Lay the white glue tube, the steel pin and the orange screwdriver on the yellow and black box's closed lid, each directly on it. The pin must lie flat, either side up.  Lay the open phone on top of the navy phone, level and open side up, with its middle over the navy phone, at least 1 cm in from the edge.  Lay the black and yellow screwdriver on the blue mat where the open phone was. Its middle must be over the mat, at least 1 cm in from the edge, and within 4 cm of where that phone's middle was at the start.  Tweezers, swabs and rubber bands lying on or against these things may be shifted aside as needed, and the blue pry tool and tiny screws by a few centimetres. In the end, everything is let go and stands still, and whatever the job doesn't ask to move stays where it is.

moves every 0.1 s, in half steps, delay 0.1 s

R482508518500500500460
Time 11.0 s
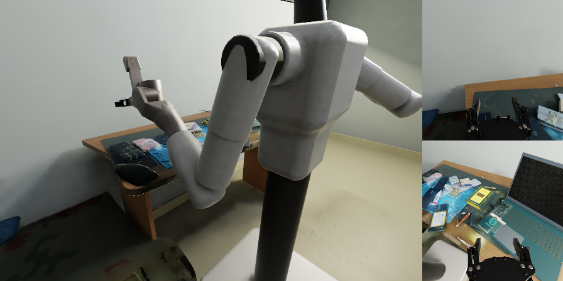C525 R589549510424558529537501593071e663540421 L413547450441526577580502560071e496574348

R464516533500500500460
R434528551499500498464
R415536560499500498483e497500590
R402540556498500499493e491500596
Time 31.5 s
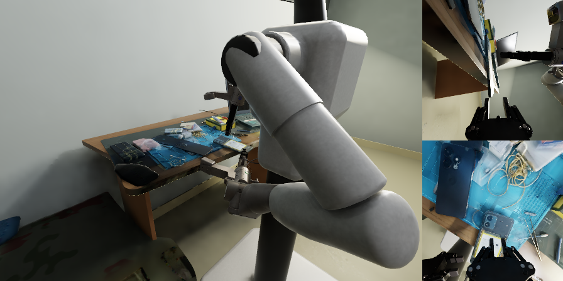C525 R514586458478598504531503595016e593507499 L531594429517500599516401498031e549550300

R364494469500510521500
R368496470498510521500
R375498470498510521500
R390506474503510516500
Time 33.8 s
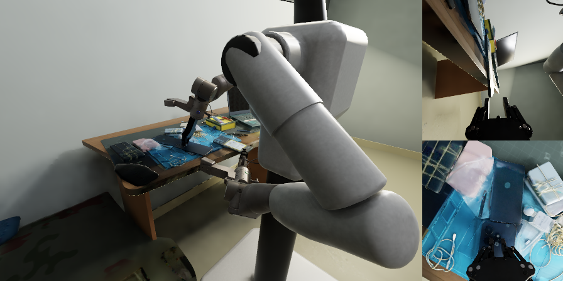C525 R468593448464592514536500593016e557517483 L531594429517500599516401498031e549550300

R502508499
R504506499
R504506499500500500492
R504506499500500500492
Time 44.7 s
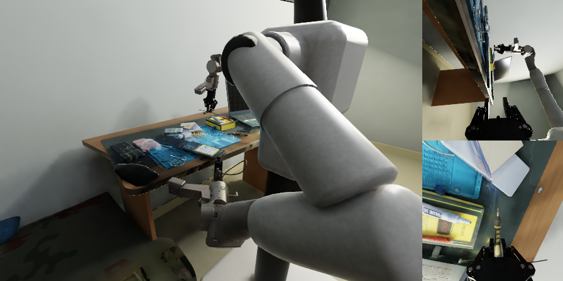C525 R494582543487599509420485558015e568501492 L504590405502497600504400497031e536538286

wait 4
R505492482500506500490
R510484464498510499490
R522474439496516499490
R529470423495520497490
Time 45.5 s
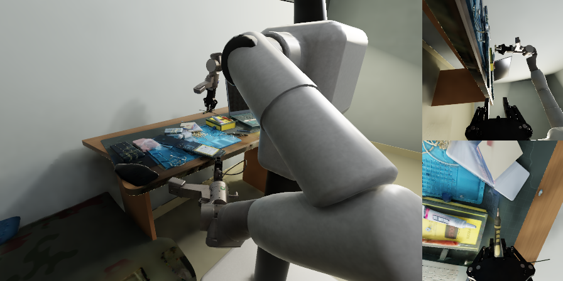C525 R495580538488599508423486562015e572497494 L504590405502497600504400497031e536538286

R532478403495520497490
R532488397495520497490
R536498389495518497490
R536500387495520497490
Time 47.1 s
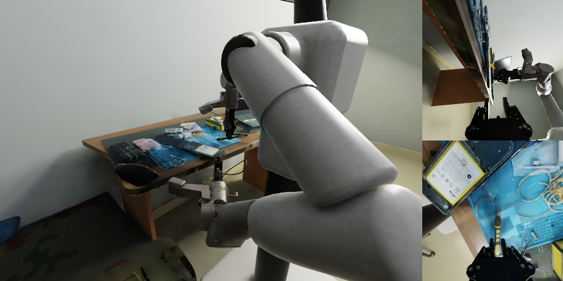C525 R519593462499600500466499594015e582491496 L504590405502497600504400497031e536538286

R500510500e485478492
R502502506
R501500504500500500514
R500500500500500500512
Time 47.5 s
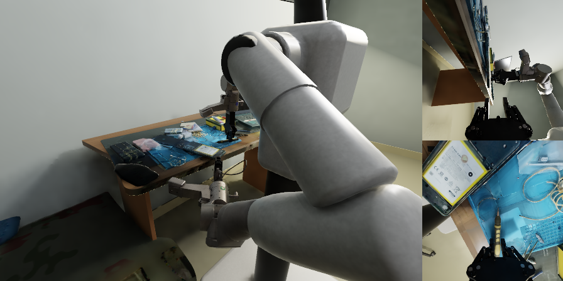C525 R520595462499600500465500594015e580489495 L504590405502497600504400497031e536538286

R500500500500500500510
hold
hold
hold
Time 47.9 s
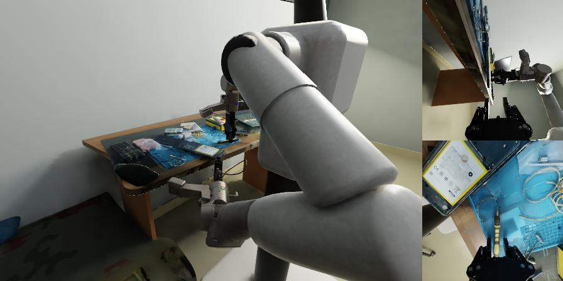C525 R520595462499600500465500594026e580489495 L504590405502497600504400497031e536538286

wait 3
R500484500
R500470500
R508434506e522440489
R520408511e542420486
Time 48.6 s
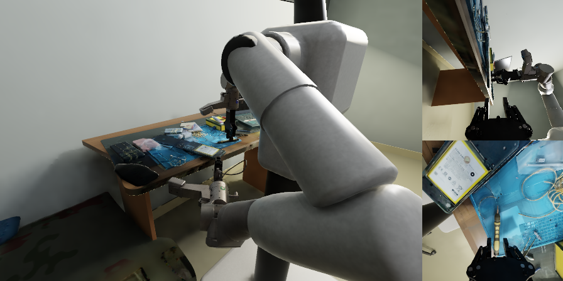C525 R520591461500600499465501594026e582486495 L504590405502497600504400497031e536538286

R514410519
R508428514
R502460506
R498484501e504478491
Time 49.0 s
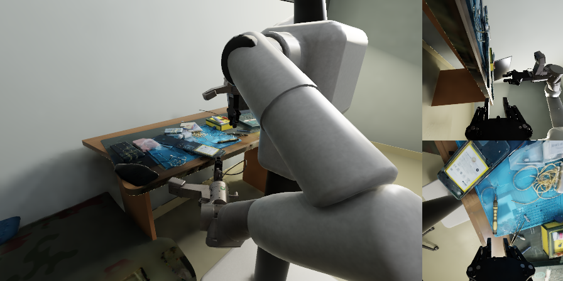C525 R523576463500600500465500594026e588475493 L504590405502497600504400497031e536538286

Re498484492
hold
hold
hold
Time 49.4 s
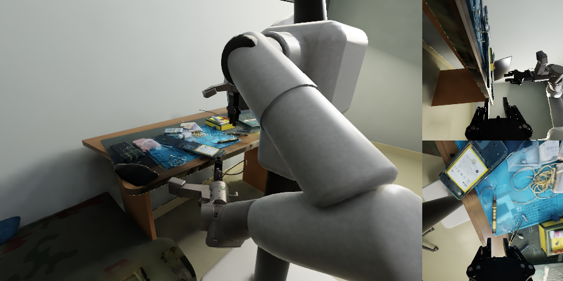C525 R523575464499600500465500594026e589473492 L504590405502497600504400497031e536538286

hold
hold
hold
hold
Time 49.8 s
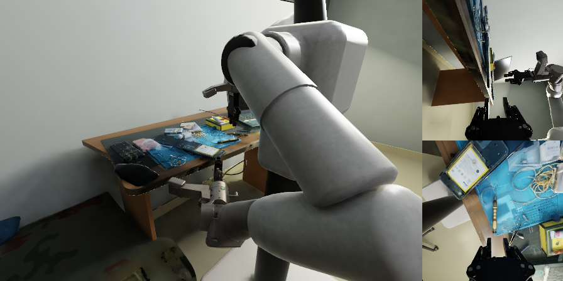C525 R523575463499600500465500594026e588473492 L504590405502497600504400497031e536538286

hold
hold
hold
hold
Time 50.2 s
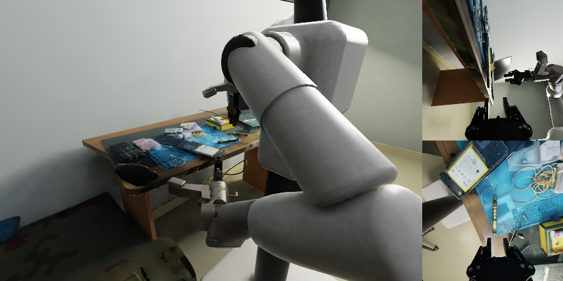C525 R523575463499600500465500594026e588473492 L504590405502497600504400497031e536538286

hold
hold
hold
hold
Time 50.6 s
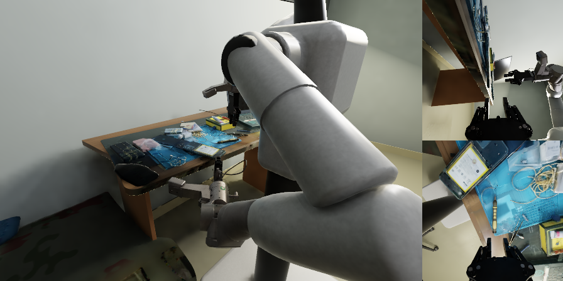C525 R523575463499600500465500594026e588473492 L504590405502497600504400497031e536538286

done
